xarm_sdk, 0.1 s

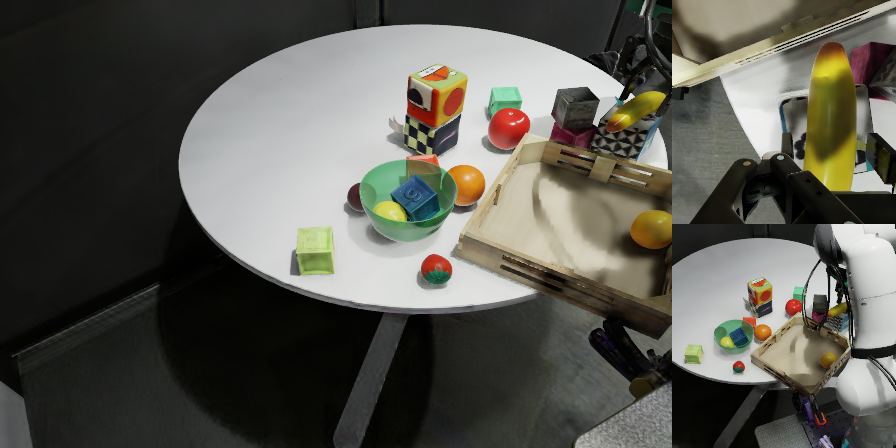R 549 -225 106, -2 19 -98, 99 15 1, 62. Camera 137 531 561, 65 -26 -71, -44 -90 -8
arm.set_servo_cartesian([549.4, -225.3, 105.6, 179.3, -10.9, 98.9])
arm.set_gripper_position(600)

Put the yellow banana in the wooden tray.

arm.set_servo_cartesian([551.4, -229.4, 100.8, 179.8, -10.4, 98.7])
